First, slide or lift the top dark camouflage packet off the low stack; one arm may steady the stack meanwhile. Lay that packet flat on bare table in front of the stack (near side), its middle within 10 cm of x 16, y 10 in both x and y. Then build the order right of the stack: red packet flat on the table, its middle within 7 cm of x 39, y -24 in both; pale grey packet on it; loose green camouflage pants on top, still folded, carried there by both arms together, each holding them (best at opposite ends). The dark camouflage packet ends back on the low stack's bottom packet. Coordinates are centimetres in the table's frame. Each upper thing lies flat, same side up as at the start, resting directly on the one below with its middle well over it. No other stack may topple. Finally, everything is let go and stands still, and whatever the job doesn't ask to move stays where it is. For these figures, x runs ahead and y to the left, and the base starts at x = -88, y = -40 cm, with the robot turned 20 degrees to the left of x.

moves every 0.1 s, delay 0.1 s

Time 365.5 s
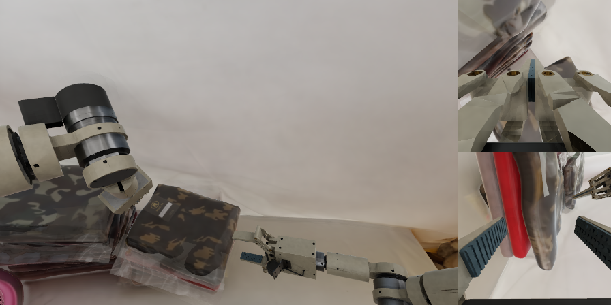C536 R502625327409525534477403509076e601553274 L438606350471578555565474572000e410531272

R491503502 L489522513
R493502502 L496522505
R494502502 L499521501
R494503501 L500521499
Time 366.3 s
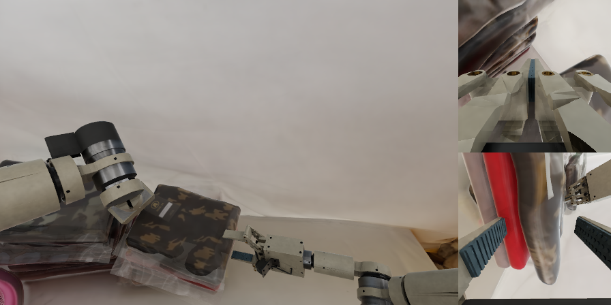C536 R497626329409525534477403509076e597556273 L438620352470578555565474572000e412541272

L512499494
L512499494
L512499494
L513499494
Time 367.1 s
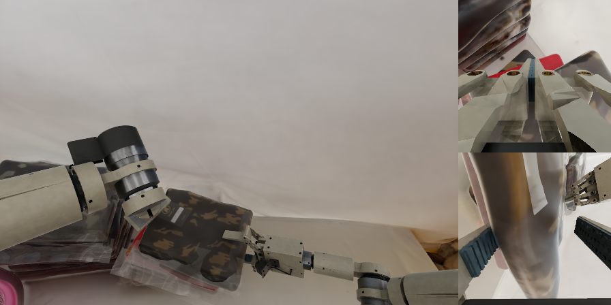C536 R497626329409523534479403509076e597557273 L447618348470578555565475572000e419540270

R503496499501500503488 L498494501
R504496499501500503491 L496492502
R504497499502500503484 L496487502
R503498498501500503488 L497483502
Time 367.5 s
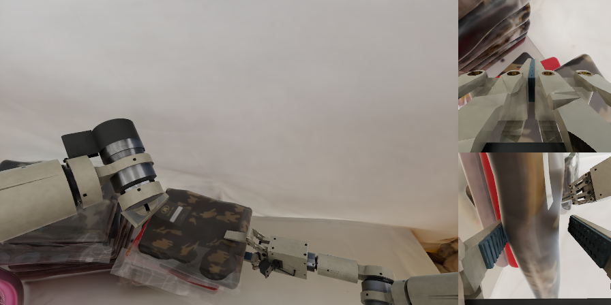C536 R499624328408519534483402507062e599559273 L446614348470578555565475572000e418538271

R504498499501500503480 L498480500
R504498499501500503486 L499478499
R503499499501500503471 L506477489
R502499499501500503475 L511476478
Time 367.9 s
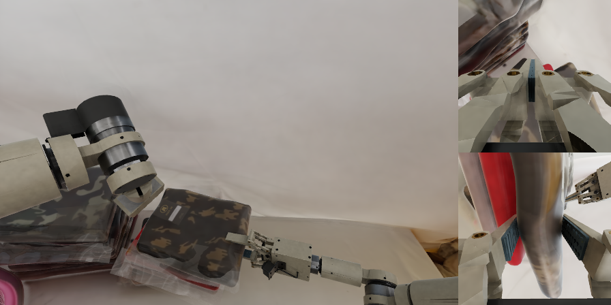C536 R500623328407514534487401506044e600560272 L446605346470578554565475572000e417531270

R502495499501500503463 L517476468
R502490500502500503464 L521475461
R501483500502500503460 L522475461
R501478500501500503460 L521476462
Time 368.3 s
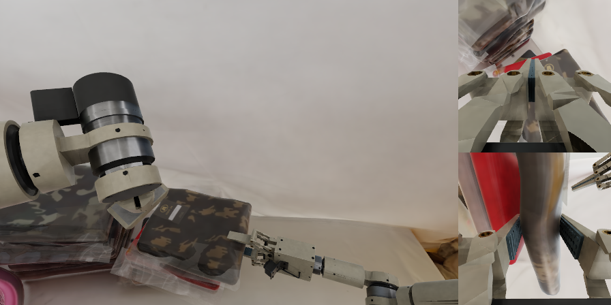C536 R501619327407509534491400504040e602560272 L454594330470578554564475572000e418523268

R501481501501500502461 L515482472
R500487501501500502462 L510489484
R500493500500500501462 L505495492
L501499498
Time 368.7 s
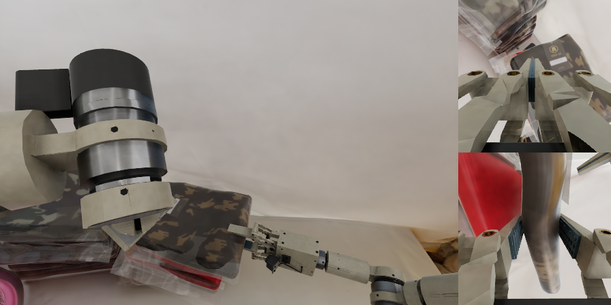C536 R501613327406507534493400504039e604557273 L459589321470578555565475572000e421518265

hold
hold
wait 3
R496500493500499500490
R492501486500498500490
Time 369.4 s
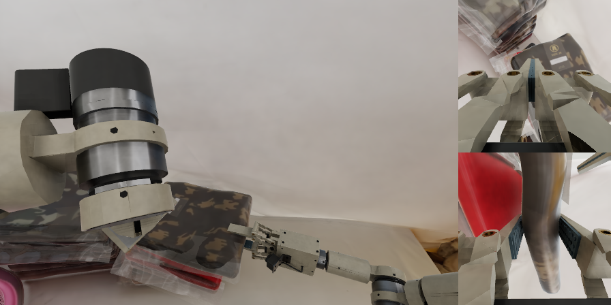C536 R500613326406507534493400503038e603556273 L459589321470578555565475572000e421518265

R484500474500495500490
R477500463500493499490
R474500457500493499490
R474500455500493499490
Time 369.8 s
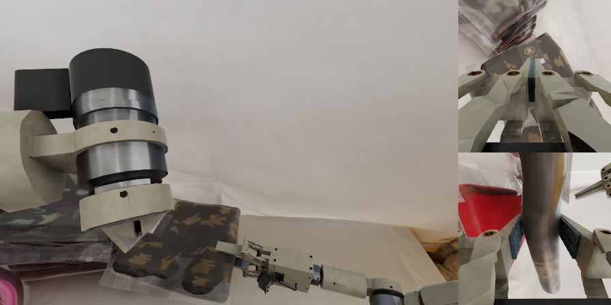C536 R491613311404508525492400502038e601555273 L459589321470578555565475572000e421518265

R473500454500492499490
R472500455500492500490
R473500456500492500490
R474501455500492499490
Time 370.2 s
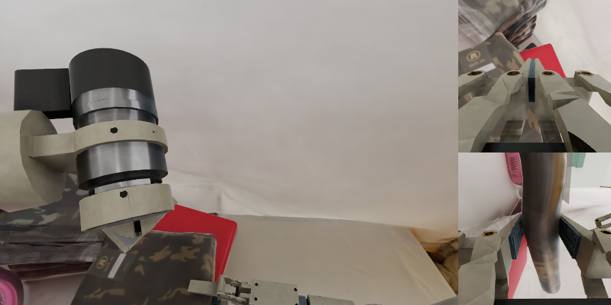C536 R479613292401509514491400501038e595555273 L459589321470578555565475572000e421518265

R477506460500493499490
R480510467500494499490
R487522479500497498490
R495531491
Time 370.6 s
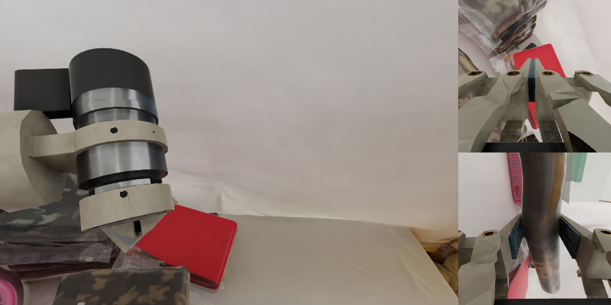C536 R471618278401511506489401500038e588559270 L459589321470578555565475572000e421518265

R498535496500499498490
R499537499
R499531500499500497490
R499526499499500496490
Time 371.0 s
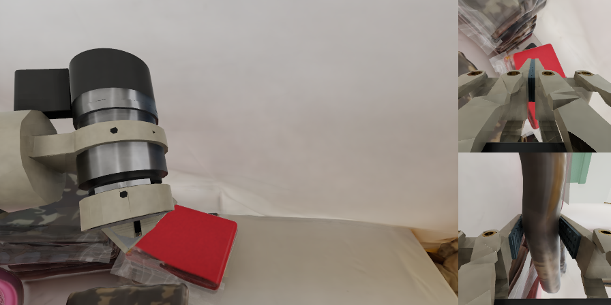C536 R470633277401514505486401500038e584568267 L459589321470578555565475572000e421518265

R499515500
R500508499500500499490
R500504499
hold
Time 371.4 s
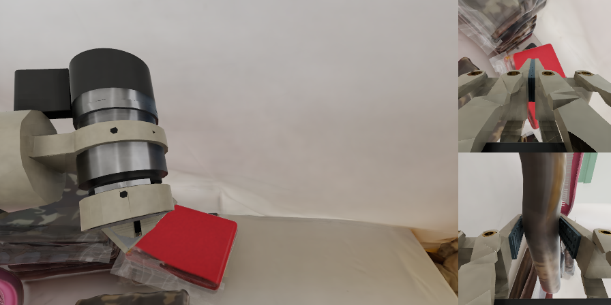C536 R470638277401517505483401500038e582570266 L459589321470578555565475572000e421518265

hold
hold
R499500500500500498490
R498500500
R496499500499500497514
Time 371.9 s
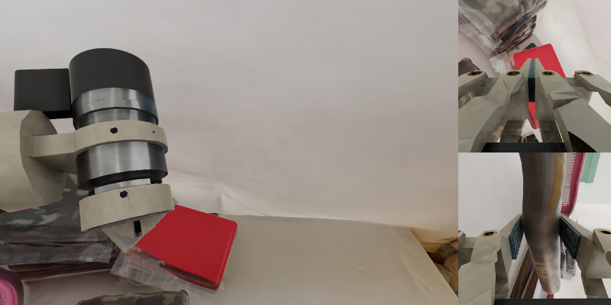C536 R470638277402518505482402500038e582568266 L459589321470578555565475572000e421518265

R495500499499500494500
R493501500499500491522
R492503500499500488513
R490505499499500484518
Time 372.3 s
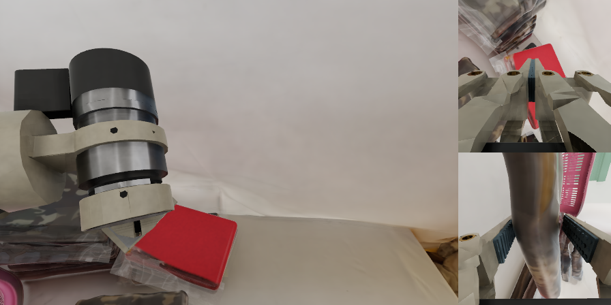C536 R467639277405531505469405502060e578561267 L459589321470578555565475572000e421518265

R489507499499499482512
R494506499500499484511e484474497
R499506500500500484505e488478497
R505504499499500488500
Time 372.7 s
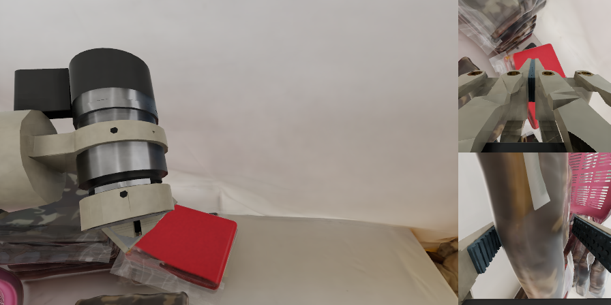C536 R465643277417555504445417503074e571549266 L459589321470578555565475572000e421518265

R511502498500500491500
R516501498500499492500
R519500498500499494500e506484503
R518491499
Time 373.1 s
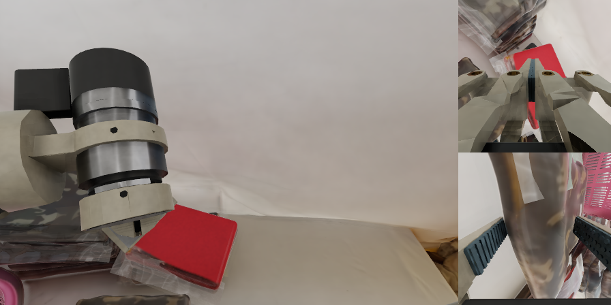C536 R471643277423564504436423503074e570540266 L459589321470578555565475572000e421518265

R517483499500500500500
R515473499500500503500
R513467499500500504500
R509475500500500503500
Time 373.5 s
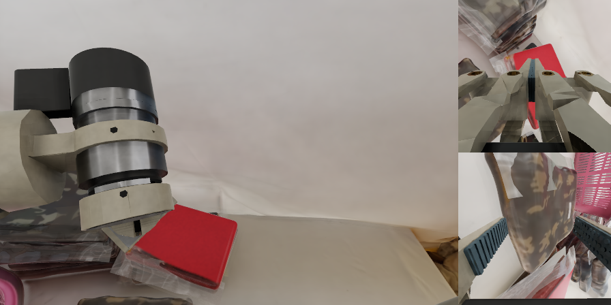C536 R477632277421561504439421503074e575533268 L459589321470578555565475572000e421518265

R506485500500500502500e514492504
R503493499
R501499498
R501501498
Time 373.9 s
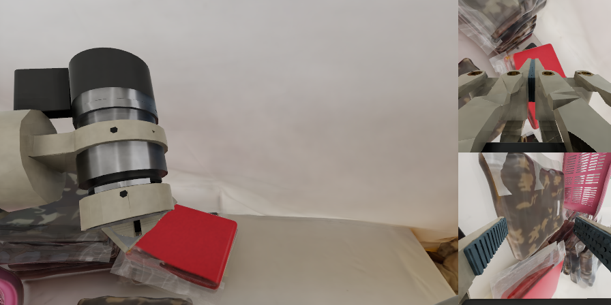C536 R478628277419559504441419504074e579529269 L459589321470578555565475572000e421518265

R501501498
R501500498
hold
hold
hold
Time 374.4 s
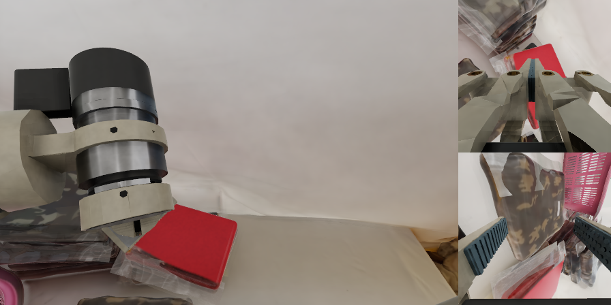C536 R478628276419559504441419503074e580529269 L459589321470578555565475572000e421518265

R505498506501503502500 L500507497
R509495513501506504500 L500515494
R518491525502512508500 L499520492501500501500
R525488535503517512500 L499521492
R530489539503518512500 L500513495
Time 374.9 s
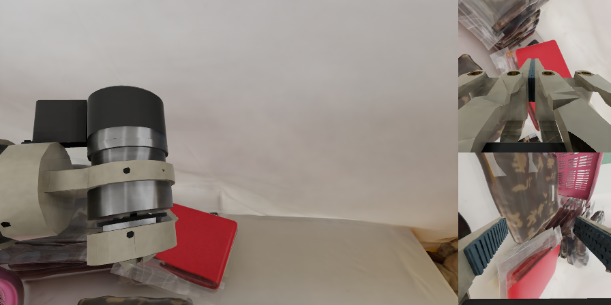C536 R485623287415548521453412510074e583530270 L459597318470578555565474572000e422520266

R531491540503517511500 L500504498
R532500542502512508500
R532510541500506504500
R532513542500503502500
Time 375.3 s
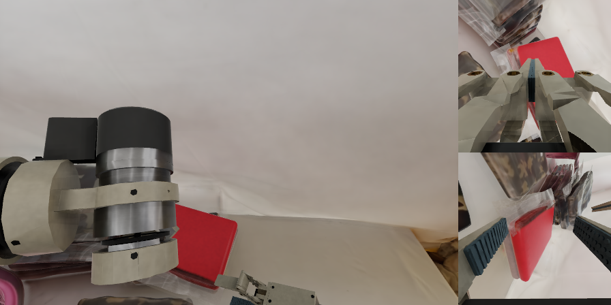C536 R499623305414536537467407514074e595537273 L459598317470578555565474572000e422521266

R531516540
R523513530
R515508519
R507503509
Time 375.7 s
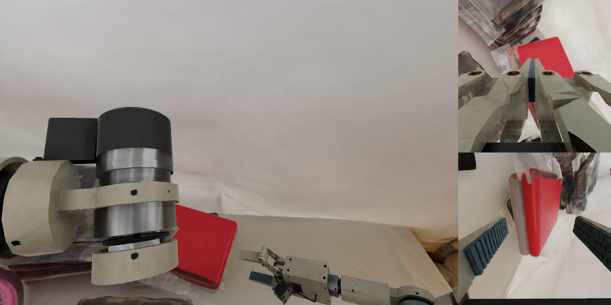C536 R509628318415536538467407514074e605544275 L459598317470578555565474572000e422521266

R502501502
hold
hold
R498501501 L496504505
R496501502 L492508511
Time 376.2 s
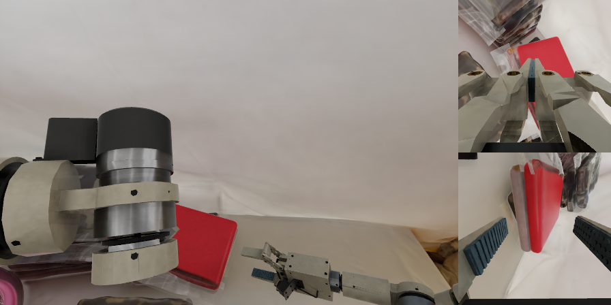C536 R509628319415536538467407514074e605545274 L458599318470578555565474572000e421522267

R493503503 L485515521
R490504504500500502500 L479520529500501500500
R488504504 L476523533
R488505504 L474525534
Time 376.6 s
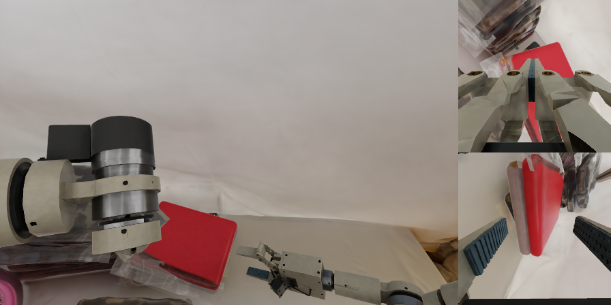C536 R505630321414534538469406514074e603548274 L450606330471577556566474571000e415527270

R488505504500500502500 L474525534
R488505505 L474525534
R488505504500500501500 L476526531
R488504504501500501500 L479525528
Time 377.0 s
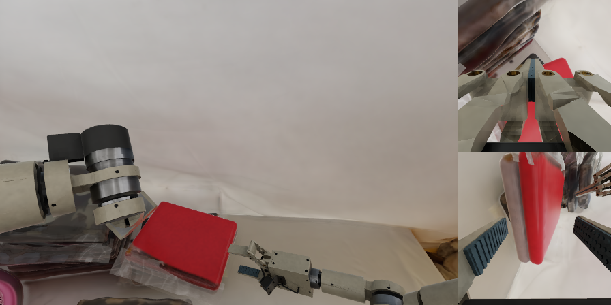C536 R500632323414532539471405513074e599553273 L440617345471577556566474571000e410536272

R490504503 L487524518
R492503502 L493522508
R493502503 L498521503
R494502502 L501520499
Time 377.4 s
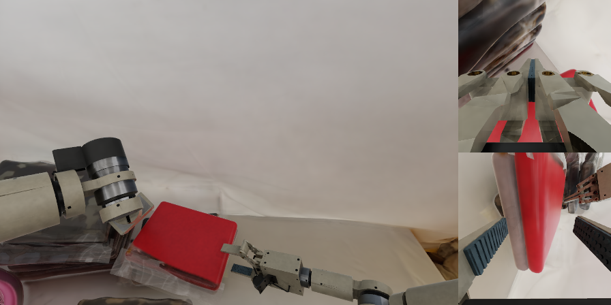C536 R496633325413532539471405513074e595556273 L436627351470577556566474571000e410543273

R495502501 L504515497
R496501501 L506510496
L509504495
L511500494
